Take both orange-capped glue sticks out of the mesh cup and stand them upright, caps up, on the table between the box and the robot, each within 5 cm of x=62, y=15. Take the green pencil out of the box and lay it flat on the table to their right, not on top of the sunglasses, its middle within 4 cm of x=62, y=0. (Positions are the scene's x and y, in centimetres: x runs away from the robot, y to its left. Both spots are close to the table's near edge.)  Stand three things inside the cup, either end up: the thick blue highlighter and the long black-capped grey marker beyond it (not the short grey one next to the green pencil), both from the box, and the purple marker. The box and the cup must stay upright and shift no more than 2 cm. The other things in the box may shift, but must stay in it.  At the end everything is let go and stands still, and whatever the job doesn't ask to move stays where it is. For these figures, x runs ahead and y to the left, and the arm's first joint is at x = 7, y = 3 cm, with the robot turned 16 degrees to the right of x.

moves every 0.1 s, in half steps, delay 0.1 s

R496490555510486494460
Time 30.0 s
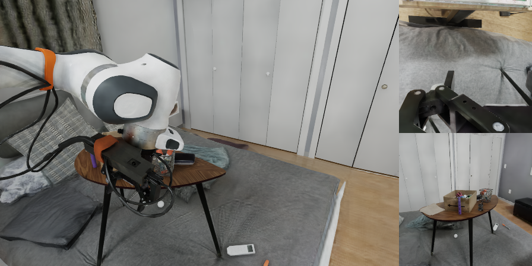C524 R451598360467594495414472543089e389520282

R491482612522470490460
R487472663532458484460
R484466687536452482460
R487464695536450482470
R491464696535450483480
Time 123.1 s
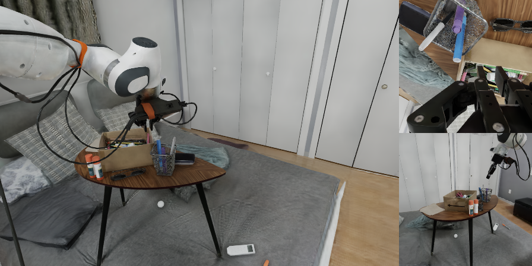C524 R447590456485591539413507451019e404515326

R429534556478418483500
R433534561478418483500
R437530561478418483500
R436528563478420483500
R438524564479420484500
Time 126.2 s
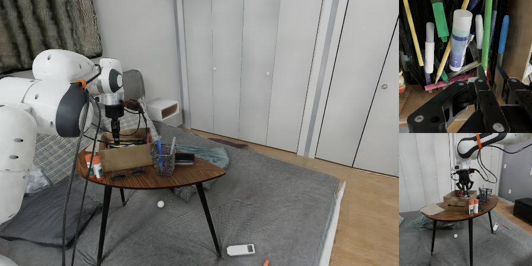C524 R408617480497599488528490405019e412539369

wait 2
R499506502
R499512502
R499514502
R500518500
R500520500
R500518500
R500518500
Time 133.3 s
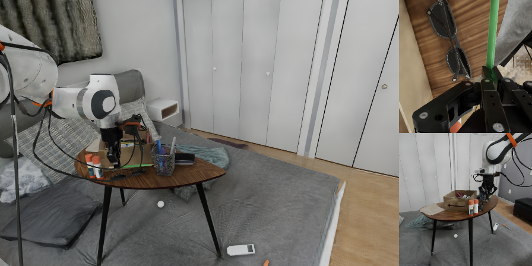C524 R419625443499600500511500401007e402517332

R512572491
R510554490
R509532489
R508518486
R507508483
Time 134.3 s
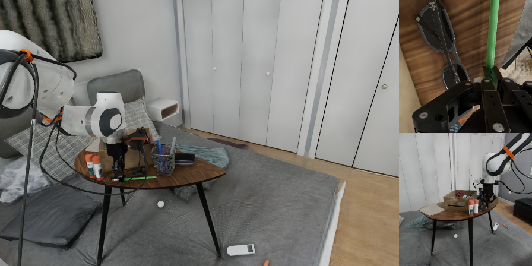C524 R421638443498600500512500401007e406519338

R500494493
R498492496
R497494498
hold
hold
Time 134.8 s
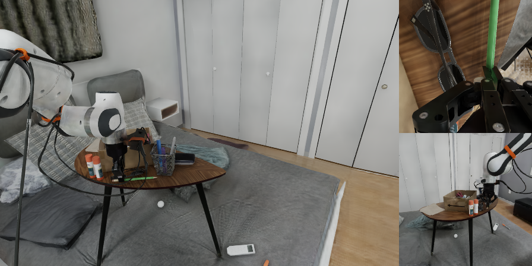C524 R421638442499600500512501401007e405518337

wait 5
R498508503
R496514507
R497518510
R497520510
R498522511
R498524511
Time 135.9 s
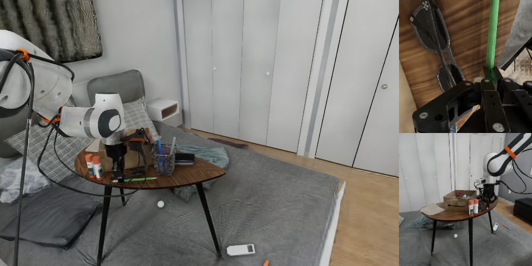C524 R420639442499600500512500401007e405518337

R498522511
R498520511
R498518508
R498516508
R498512508
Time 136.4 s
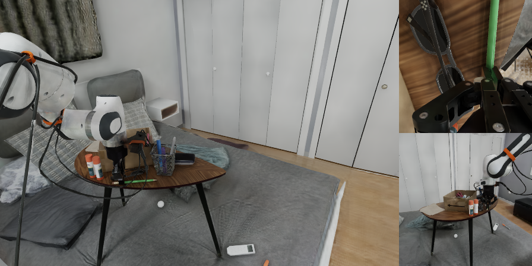C524 R420641442499600500512500401007e406519338

R498510508
R498508508
R498508508
R498508508
R498508508
R499506506
R497504505
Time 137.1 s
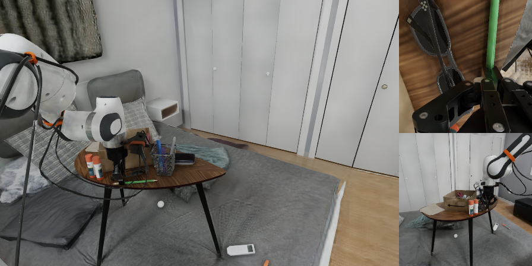C524 R421642442499600500512501401007e407519339

R500500500
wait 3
R500500500500500500514
R500500500500500500507
R500500500500500500506
hold
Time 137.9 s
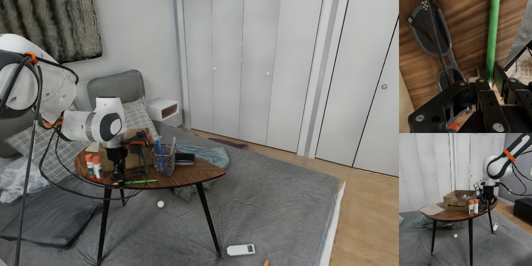C524 R420642442499600501512501401016e407519339

R501478498
R502454497
R502420489
R501390478
R502360457
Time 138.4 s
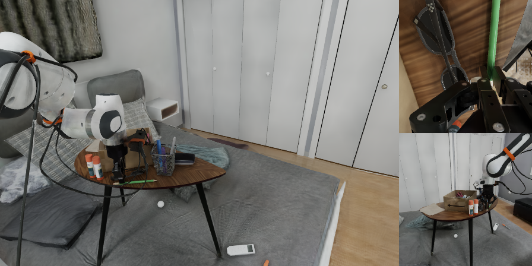C524 R421638443500600501511501401014e405518337

R504342440
R506344413499498502540
R507352396499498502540
R505374387501498503540
R504396385501498503540
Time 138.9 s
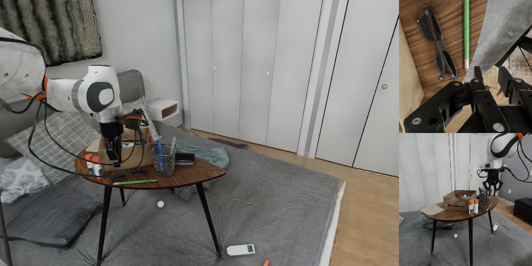C524 R423613434500600500510500401032e397515323

R500428401501496503540
R497450417501496503534
R492474442501496503524
R490488462500498504514
R488496472
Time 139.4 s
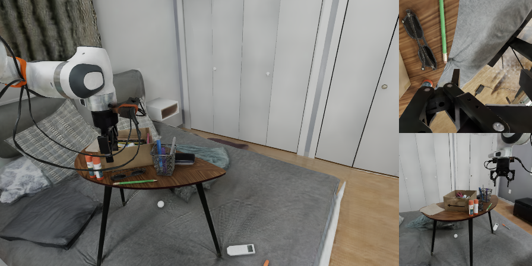C524 R425601422502600501511501401078e390514309

R490498478499498506500
R490496481500496504500
R490494481500496504500
R491492483
R495492485
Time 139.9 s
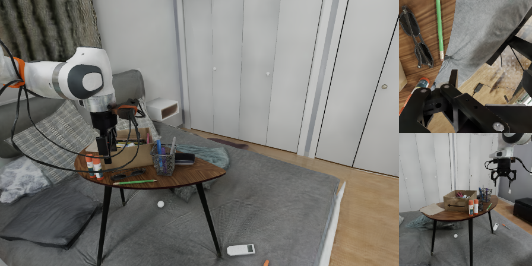C524 R424601421500600500512500401081e389515308

R498494492
R500498496
hold
R502504501
R502504504
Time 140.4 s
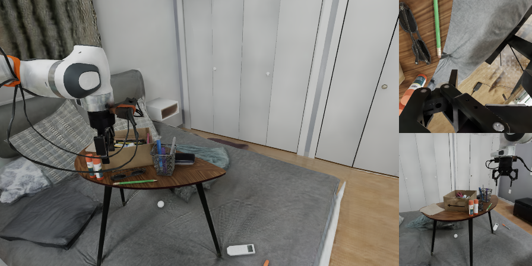C524 R423600419500600500512501401081e388515306

R502502504
R502500504
R501500505
R501500505
R501500505
R501500505
R501500505
R501500505
R501500505
R501500505
R501500505
R501500505
R500498504
hold
